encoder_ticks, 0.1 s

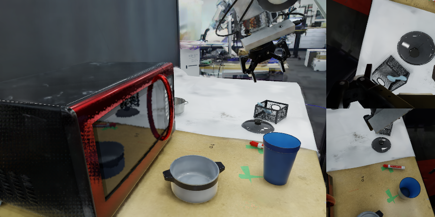R joints -35 25 21 -117 -37 124 68, 507 -212 225, -25 -31 -92, 81 45 -37, 88. Camera 316 577 394, 61 -71 -35, -77 -64 -4
1648,2332,2291,719,1628,3459,2824,88

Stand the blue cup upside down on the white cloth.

1591,2272,2334,663,1780,3458,2747,88
